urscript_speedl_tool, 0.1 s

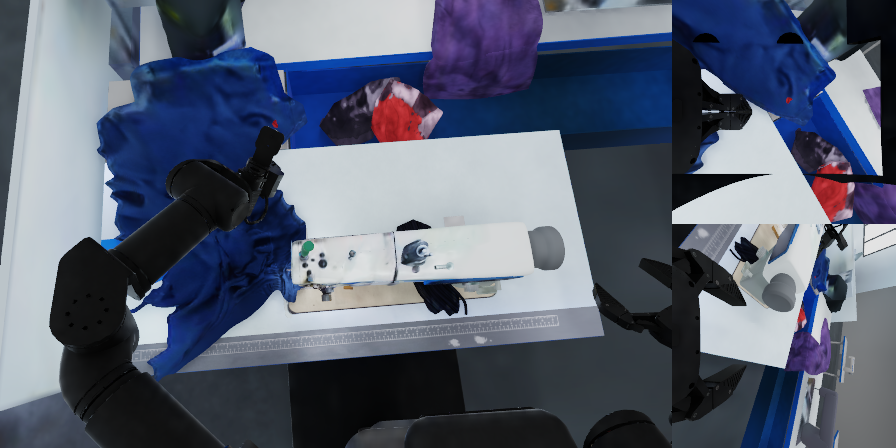R 578 792 77, -34 59 73, 90 -4 44, 108. L -158 911 346, -4 86 51, 89 26 -37, 0. Camera 948, 1 98 21, 100 -1 0

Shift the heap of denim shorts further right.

speedl(in_tool([0.000, 0.000, 0.000, 0.00, 0.00, 0.00]), a=5) # right
rq_move(0) # right
speedl(in_tool([0.089, 0.069, 0.028, 0.04, 0.01, -0.66]), a=5) # left
rq_move(255) # left
